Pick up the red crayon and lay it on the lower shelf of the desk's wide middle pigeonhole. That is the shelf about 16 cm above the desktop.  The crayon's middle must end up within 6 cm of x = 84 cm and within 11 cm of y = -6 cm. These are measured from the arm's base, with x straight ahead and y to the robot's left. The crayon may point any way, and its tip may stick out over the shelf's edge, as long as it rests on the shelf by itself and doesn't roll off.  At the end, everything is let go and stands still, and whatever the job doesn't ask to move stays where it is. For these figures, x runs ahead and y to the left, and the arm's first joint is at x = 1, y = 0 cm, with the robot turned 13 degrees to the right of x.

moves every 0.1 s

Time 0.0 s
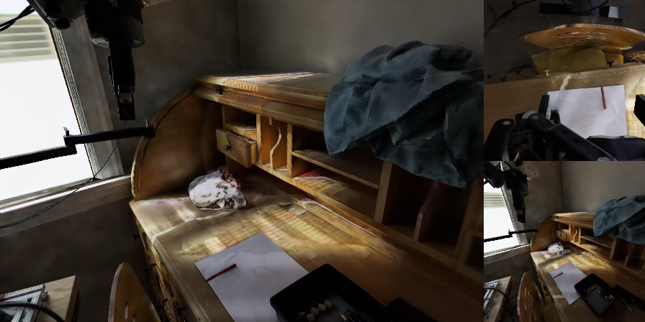C523 R455531357498598479460519590082e358460303

R505512505503500499500
R509524509506500499500
R513536514510500499500
R515543516512500499500
R516545516513499499500
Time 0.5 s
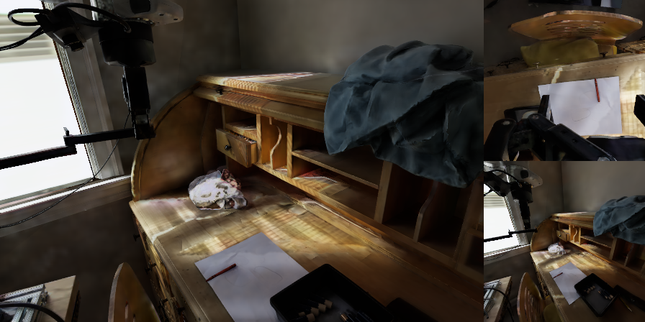C523 R459541360500599486461513591082e360459303

R516545516513499498493
R515545517513499498493
R514544517512499497494
R513544518512500497492
R513544518512500497492
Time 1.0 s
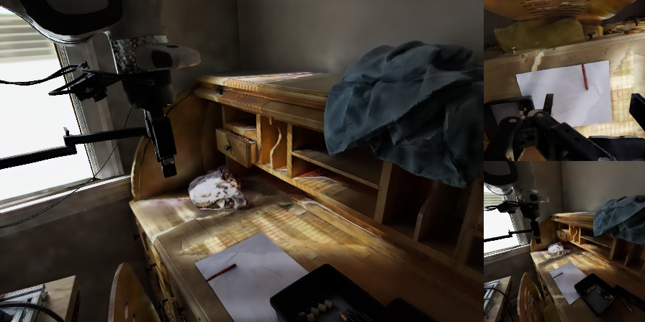C523 R465556365503600498461503592075e364458304

R513544518511500497492
R514545517511500496490
R514545517510500496491
R514545516510500495494
R514545516509501495491
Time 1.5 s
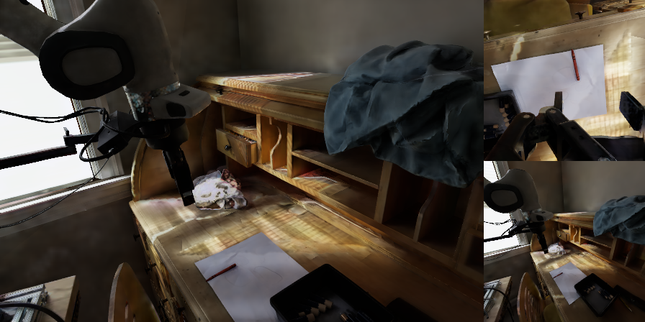C523 R471574372510599511462494592058e375457308

R514546515508501494491
R514546515507501494491
R514547515506501493495
R514547514505502493500
R514548514505502492500
